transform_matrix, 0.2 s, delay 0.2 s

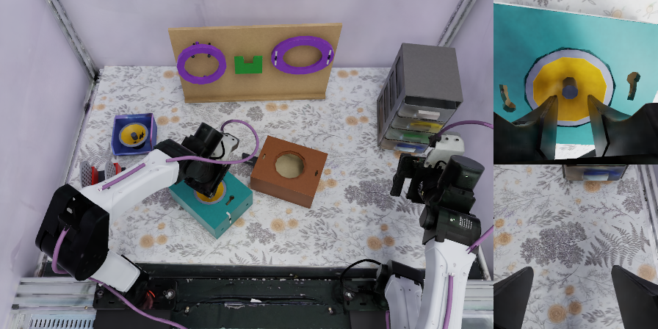R 228 -360 201, 82 -11 -56, -14 -99 -1, 79. L 258 131 94, 32 -23 -92, -56 -83 1, 31. Camera -173 12 972, 50 2 -87, 1 -100 -2
right matrix: 0.552 -0.135 0.823 0.228 -0.080 -0.991 -0.109 -0.360 0.830 -0.005 -0.558 0.201; gripper: 0.079
left matrix: 0.766 -0.560 0.316 0.258 -0.513 -0.828 -0.226 0.131 0.388 0.011 -0.921 0.094; gripper: 0.031

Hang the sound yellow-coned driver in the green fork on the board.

right matrix: 0.551 -0.134 0.823 0.228 -0.080 -0.991 -0.108 -0.360 0.830 -0.006 -0.557 0.202; gripper: 0.080
left matrix: 0.762 -0.567 0.311 0.264 -0.520 -0.823 -0.228 0.131 0.385 0.012 -0.923 0.080; gripper: 0.029
